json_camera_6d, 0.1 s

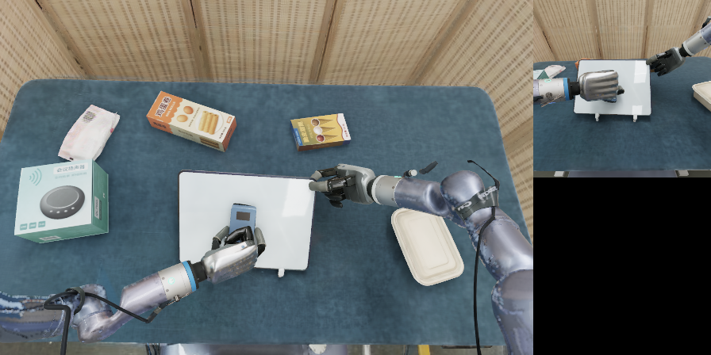R 93 15 745, -99 -15 -7, -2 -31 95, 5, tips -20 100 105, -40 110 134, -45 75 99, -54 73 77, -71 74 70. L -60 117 747, 1 -44 90, 100 7 2, 54, tips -1 92 121, 13 139 150, 23 79 88, 35 78 70, 53 83 64. Camera 847, 2 -37 -93
{"right": {"position": [0.093, 0.015, 0.745], "rotation": [0.161, -0.941, -0.299, -0.021, -0.306, 0.952], "gripper": 0.005, "thumb": [-0.020, 0.100, 0.105], "index": [-0.040, 0.110, 0.134], "middle": [-0.045, 0.075, 0.099], "ring": [-0.054, 0.073, 0.077], "little": [-0.071, 0.074, 0.070]}, "left": {"position": [-0.060, 0.117, 0.747], "rotation": [0.068, -0.896, -0.439, 0.998, 0.066, 0.020], "gripper": 0.054, "thumb": [-0.001, 0.092, 0.121], "index": [0.013, 0.139, 0.150], "middle": [0.023, 0.079, 0.088], "ring": [0.035, 0.078, 0.070], "little": [0.053, 0.083, 0.064]}}

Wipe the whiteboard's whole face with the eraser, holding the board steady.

{"right": {"position": [0.093, 0.015, 0.745], "rotation": [0.161, -0.941, -0.299, -0.021, -0.306, 0.952], "gripper": 0.000, "thumb": [-0.020, 0.100, 0.105], "index": [-0.040, 0.109, 0.134], "middle": [-0.045, 0.075, 0.099], "ring": [-0.054, 0.073, 0.077], "little": [-0.071, 0.074, 0.070]}, "left": {"position": [-0.045, 0.074, 0.733], "rotation": [0.071, -0.894, -0.443, 0.997, 0.069, 0.020], "gripper": 0.044, "thumb": [-0.001, 0.092, 0.121], "index": [0.013, 0.139, 0.150], "middle": [0.023, 0.079, 0.088], "ring": [0.035, 0.078, 0.070], "little": [0.053, 0.083, 0.064]}}
